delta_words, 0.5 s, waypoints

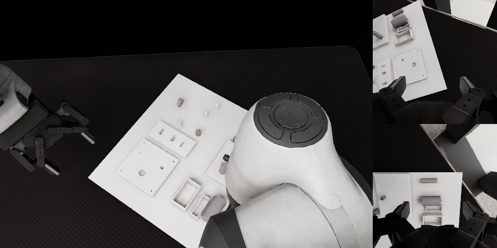R 98 602 169, 0 100 1, -56 1 -83, 85. L -228 627 287, 50 83 -24, -74 26 -62, 85. Camera 771, 0 87 50, 100 0 0

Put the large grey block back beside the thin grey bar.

R right 5 up 2 near 10 tipnear 1 open 1 L left 5 up 5 near 14 tipnear 1 cw 2 tipleft 1 open 1
